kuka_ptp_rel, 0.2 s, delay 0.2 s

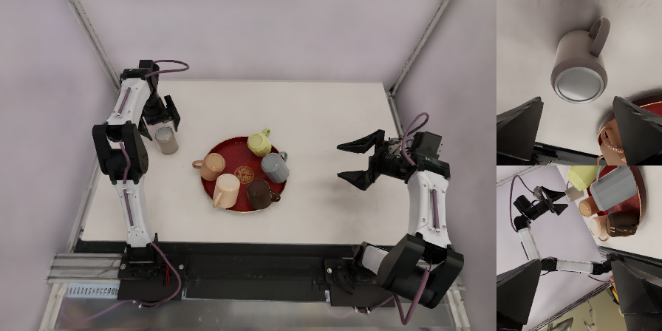R joints -22 66 53 -49 -59 46, 252 -237 232, 55 71 -45, -47 -18 -87, 86. L joints 2 126 116 -69 -5 -25, 435 328 105, 14 8 -99, 47 -88 0, 85. Camera -181 16 939, 50 1 -86, 2 -100 0

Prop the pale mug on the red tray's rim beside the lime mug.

R: GRIP(86.6)
L: PTP_REL {A1 0.01, A2 0.31, A3 -2.43, A4 2.79, A5 -0.03, A6 0.11}
L: GRIP(86.5)
